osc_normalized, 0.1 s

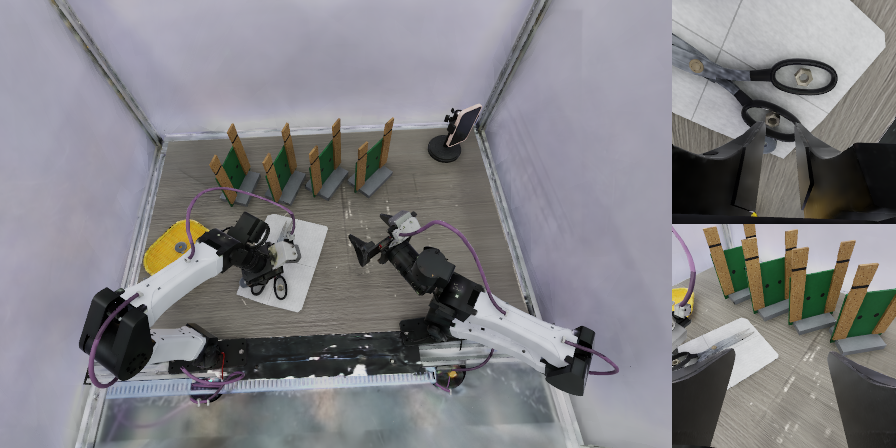R 208 -137 242, 86 50 1, 50 -86 0, 87. L 183 145 65, 5 -35 -93, -98 -18 2, 27. Camera -154 -35 977, 46 -3 -89, -11 -99 -2

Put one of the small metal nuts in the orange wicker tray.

[0.000, 0.000, 0.000, 0.000, 0.000, 0.000, -1.00, -0.013, -0.019, -0.007, -0.002, -0.002, -0.010, 0.39]
